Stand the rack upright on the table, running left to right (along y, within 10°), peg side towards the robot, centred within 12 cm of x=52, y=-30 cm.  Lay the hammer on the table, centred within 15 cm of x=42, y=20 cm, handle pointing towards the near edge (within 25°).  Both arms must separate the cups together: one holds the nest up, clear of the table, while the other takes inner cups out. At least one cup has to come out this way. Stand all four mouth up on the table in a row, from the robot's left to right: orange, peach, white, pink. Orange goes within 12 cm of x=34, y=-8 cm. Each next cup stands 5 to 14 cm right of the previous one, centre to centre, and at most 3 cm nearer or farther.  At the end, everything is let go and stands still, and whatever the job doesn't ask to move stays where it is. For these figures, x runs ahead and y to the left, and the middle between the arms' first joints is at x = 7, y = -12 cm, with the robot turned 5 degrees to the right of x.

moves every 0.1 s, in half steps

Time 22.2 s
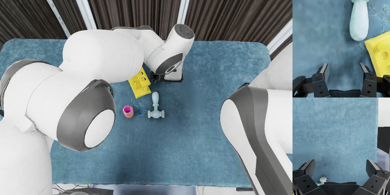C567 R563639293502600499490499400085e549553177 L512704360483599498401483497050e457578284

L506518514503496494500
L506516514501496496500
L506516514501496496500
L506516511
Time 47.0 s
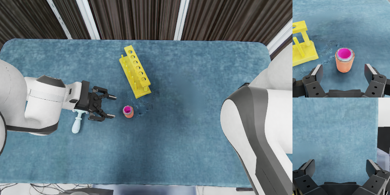C567 R563639293502600499490499400085e549553177 L463691323582557500500500400070e425554262

L554546499
L548552497
L544560495
L537558497
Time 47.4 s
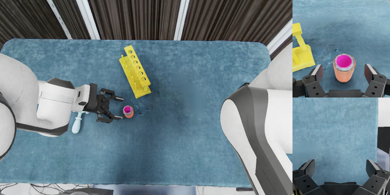C567 R563639293502600499490499400085e549553177 L470695322583555500500500400070e427556265

L531554502
L524548504
L520542505
L517538505
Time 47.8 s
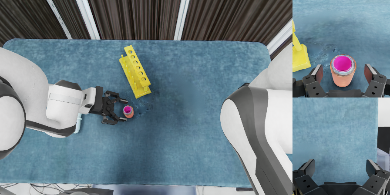C567 R563639293502600499490499400085e549553177 L474699321583555500500500400070e428558269

L516536504
L516536504
L513532504500500506500
L513532504500500506500
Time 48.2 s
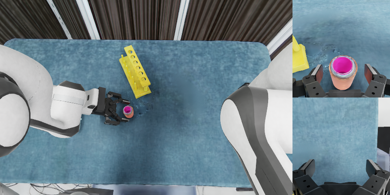C567 R563639293502600499490499400085e549553177 L476701321583555500500500400070e429559271

L511532506500502506500
L509530506500502506500
L506528506499502507500
L504526504500500508500
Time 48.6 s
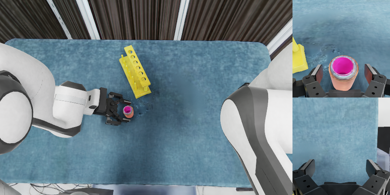C567 R563639293502600499490499400085e549553177 L477702321584555500500500400070e429560272

L503522503500500508500
L503522503500500506500
L503520503500500506500
L503518503
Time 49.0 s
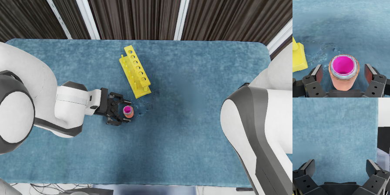C567 R563639293502600499490499400085e549553177 L477703322583556500500500400070e429560273

L501514501
L500508503
L497502503
L494498503
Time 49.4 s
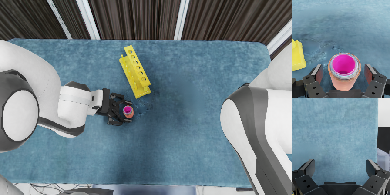C567 R563639293502600499490499400085e549553177 L477705322582557500500500400070e430561274

L496498501
L497496500
hold
L501496499
L501496499
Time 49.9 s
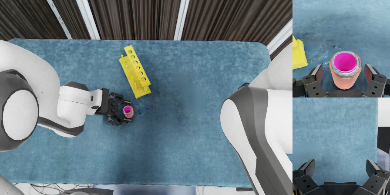C567 R563639293502600499490499400085e549553177 L477705322582557500500500400070e430561274

R490504499500500503469 L501496499500502500460
R482510499500500506469 L501496499500502500460
R453522496502498513472 L501496499500502500460
R426534495502498521488 L500496497500500500460
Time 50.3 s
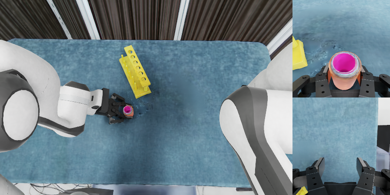C567 R559640293498600498491498400054e550553177 L477705322582557500500500400041e430561274

R432532498502498518500 L500496497500500500460
R426536498503496520500 L499496499500500500460
R419538500505498521500 L499496499500500500460
R408544500506498525500 L499496499
